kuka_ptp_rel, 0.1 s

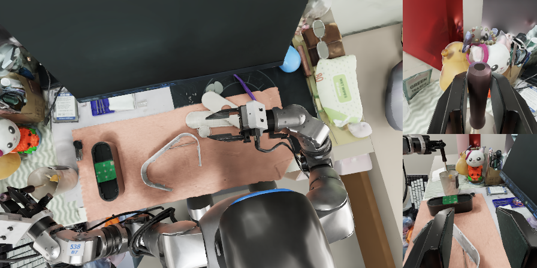R joints -34 -25 0 -43 48 60 40, 213 32 242, 12 99 -10, 99 -13 -6, 36. L joints -11 40 82 -22 -8 64 -31, 168 497 230, 76 64 -13, 64 -76 3, 18. Camera 162 64 743, 8 -2 -100, -22 -98 0

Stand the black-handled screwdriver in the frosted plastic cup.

R: GRIP(36.0)
L: PTP_REL {A1 -0.62, A2 1.12, A3 -2.79, A4 5.02, A5 0.90, A6 -0.75, A7 0.95}
L: GRIP(0.3)
